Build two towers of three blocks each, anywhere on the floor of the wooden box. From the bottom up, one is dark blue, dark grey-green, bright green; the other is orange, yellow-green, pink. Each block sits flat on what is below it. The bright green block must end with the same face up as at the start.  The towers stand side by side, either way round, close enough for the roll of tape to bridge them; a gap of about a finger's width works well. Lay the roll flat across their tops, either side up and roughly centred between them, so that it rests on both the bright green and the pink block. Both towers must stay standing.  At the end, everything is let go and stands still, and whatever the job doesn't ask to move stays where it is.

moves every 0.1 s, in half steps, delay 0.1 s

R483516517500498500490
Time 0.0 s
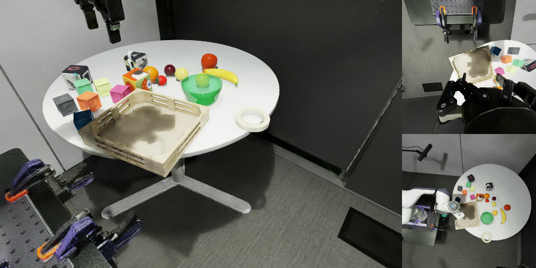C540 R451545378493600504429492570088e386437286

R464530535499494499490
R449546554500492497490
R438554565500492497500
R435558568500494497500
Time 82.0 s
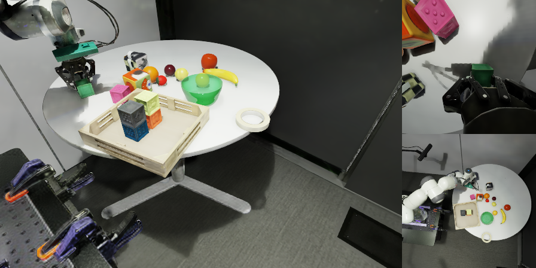C540 R384617455500600500420500441048e401482359

R530414460500518500490
R550384439500532500490
R562384421500538500490
R564394409499536499490
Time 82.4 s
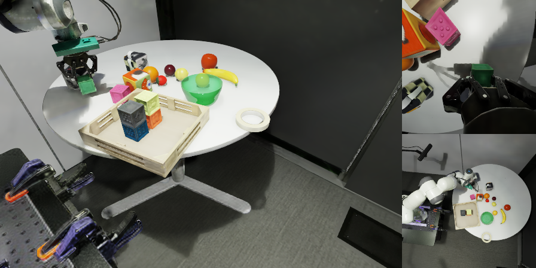C540 R390610453500600500414500449048e403477356

R560412405499534499490
R538438423500526500490
R538450426500526500490
R541454428503528500490
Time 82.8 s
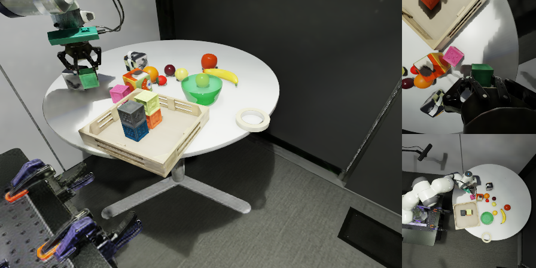C540 R400600443500600499407500464048e405465347

R551454427503532500490
R542456441504524498490
R545452438504526498490
R548450435506528500490
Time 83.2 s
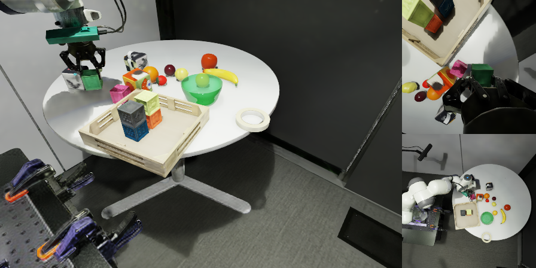C540 R407597434500600498403500477048e406460341

R554448429506532500490
R544452440506524500490
R545450438506526500490
R547450437506528500490
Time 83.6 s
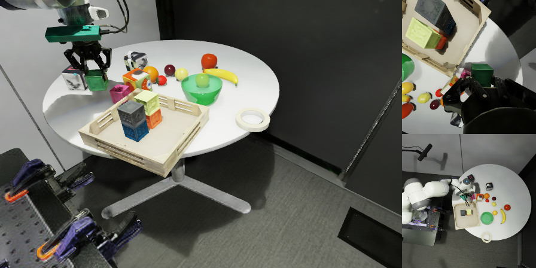C540 R415593426500600498401499490048e407455335

R552448431506532497490
R541454442506524497490
R544452440506526497490
R545450438507528498490
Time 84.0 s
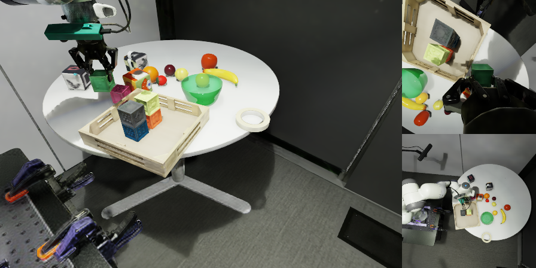C540 R423590418500600497400500503048e406450328

R554448432507532498490
R543452444507526498490
R544452442507526498490
R544452440507528498490
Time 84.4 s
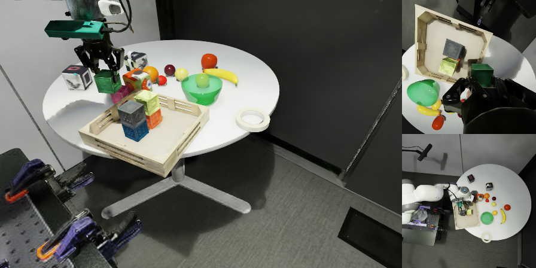C540 R432586410500600497401500517048e405447322

R552450434507532498490
R541454445506526497490
R542460441504526498490
R540468441504526498490
